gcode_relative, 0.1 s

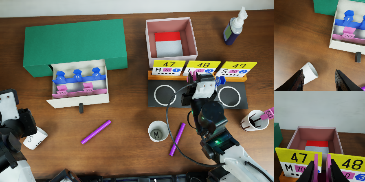R 332 -169 210, 99 5 -15, 6 -100 4, 17. L 212 361 241, 60 18 -78, 28 -96 0, 36. Camera 26 38 897, 35 -2 -93, -4 -100 1

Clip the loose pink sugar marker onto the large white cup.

T1 G91 G1 X-0.4 Y-1.6 Z-3.1 A-0.1 B-0.2 C-0.3 S10.4
T2 G91 G1 X0.0 Y0.0 Z0.0 A0.0 B0.0 C0.0 S37.4
